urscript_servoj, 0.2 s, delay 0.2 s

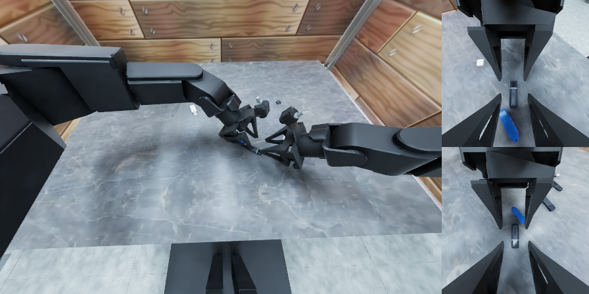R joints -74 62 108 -139 -65 -22 27, 398 -111 52, 37 65 -67, 87 -49 0, 42. L joints 77 -23 -95 96 68 -43 -30, 417 -68 50, -35 -65 -68, -87 48 -1, 45. Torso joints 160. Base. Camera 218 24 367, 49 0 -87, -1 -100 -1
servoj([-1.2901, 1.0779, 1.8853, -2.4346, -1.1420, -0.3772, 0.4645]) # right
rq_move(148) # right
servoj([1.3453, -0.3957, -1.6613, 1.6820, 1.1881, -0.7510, -0.5280]) # left
rq_move(141) # left
set_torso([0.160])
set_base([0.000, 0.000, 0.0000])

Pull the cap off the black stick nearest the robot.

servoj([-1.2880, 1.0714, 1.8921, -2.4406, -1.1387, -0.3775, 0.4645]) # right
rq_move(146) # right
servoj([1.3439, -0.3921, -1.6585, 1.6773, 1.1863, -0.7513, -0.5276]) # left
rq_move(137) # left
